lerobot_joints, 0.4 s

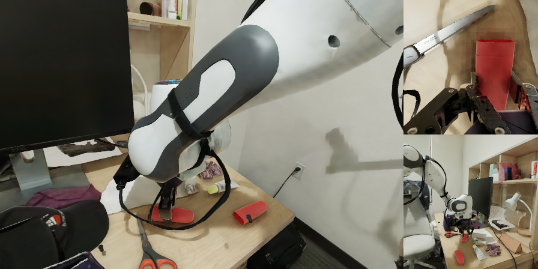R joints 38 40 -25 -105 26 140 137, 620 150 13, 0 0 -100, 67 -74 0, 40. Camera 314 406 440, 59 -68 -43, -73 -68 9
{"j1.pos": 37.7, "j2.pos": 40.1, "j3.pos": -25.5, "j4.pos": -105.4, "j5.pos": 25.6, "j6.pos": 140.1, "j7.pos": 136.7, "grip.pos": 45}

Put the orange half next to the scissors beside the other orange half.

{"j1.pos": 38.4, "j2.pos": 38.6, "j3.pos": -26.5, "j4.pos": -106.0, "j5.pos": 25.0, "j6.pos": 139.0, "j7.pos": 137.4, "grip.pos": 0}
